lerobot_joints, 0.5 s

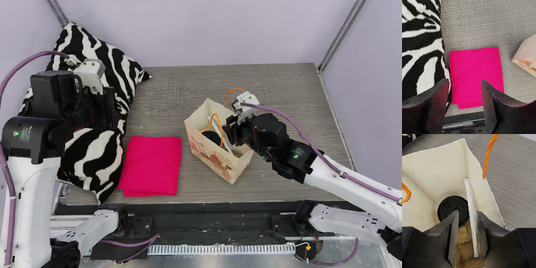R joints 49 61 47 -5 16 5, 267 -60 252, 80 52 -32, 55 -84 0, 25. L joints -7 60 89 -66 1 1, 248 274 356, 78 -12 -61, -14 -99 1, 44. Camera -110 15 856, 50 2 -87, -1 -100 -3
{"right_j1.pos": 48.8, "right_j2.pos": 61.2, "right_j3.pos": 47.3, "right_j4.pos": -5.0, "right_j5.pos": 15.6, "right_j6.pos": 5.0, "right_grip.pos": 29, "left_j1.pos": -6.8, "left_j2.pos": 60.2, "left_j3.pos": 88.7, "left_j4.pos": -65.5, "left_j5.pos": 1.1, "left_j6.pos": 0.5, "left_grip.pos": 50}

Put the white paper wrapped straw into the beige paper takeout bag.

{"right_j1.pos": 55.2, "right_j2.pos": 49.8, "right_j3.pos": 56.3, "right_j4.pos": -27.9, "right_j5.pos": 21.3, "right_j6.pos": 7.9, "right_grip.pos": 30, "left_j1.pos": -6.8, "left_j2.pos": 60.2, "left_j3.pos": 88.7, "left_j4.pos": -65.5, "left_j5.pos": 1.1, "left_j6.pos": 0.5, "left_grip.pos": 51}
